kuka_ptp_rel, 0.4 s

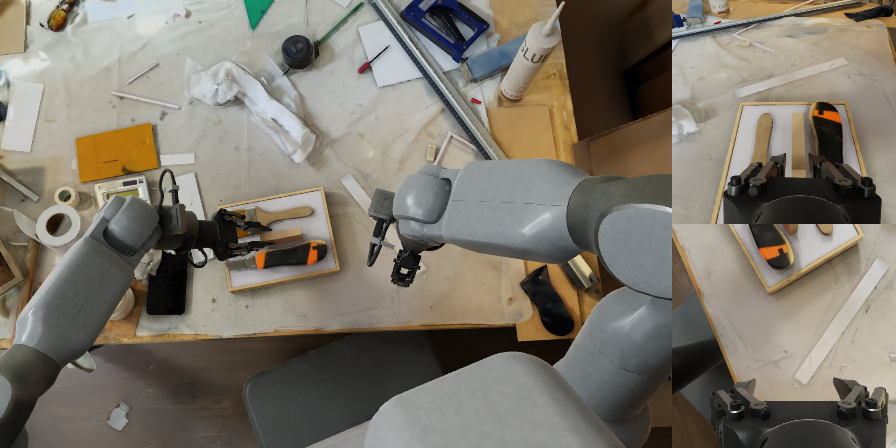R joints 95 79 -137 128 133 -33 -10, 310 -169 140, 0 0 -100, 76 -64 0, 88. L joints 153 46 -97 -83 -52 -1 52, 459 45 62, -14 -73 -67, -98 19 0, 28. Camera 127 41 1193, 26 -11 -96, -38 -93 0

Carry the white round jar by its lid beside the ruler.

R: GRIP(89.2)
L: PTP_REL {A1 -4.52, A2 -3.39, A3 -0.81, A4 -2.81, A5 -1.24, A6 2.29, A7 3.69}
L: GRIP(69.5)
